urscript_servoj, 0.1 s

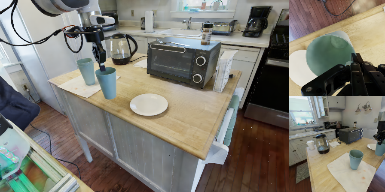R joints -7 -9 4 -146 -11 134 30, 424 -44 166, -5 -12 -99, 42 90 -14, 3. Camera 7 -549 404, 70 48 -53, 54 -84 -4
servoj([-0.1139, -0.1519, 0.0616, -2.5492, -0.1856, 2.3333, 0.5234])
rq_move(247)

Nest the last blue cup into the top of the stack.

servoj([-0.0732, -0.2457, 0.0993, -2.4162, -0.1158, 2.1061, 0.5255])
rq_move(255)
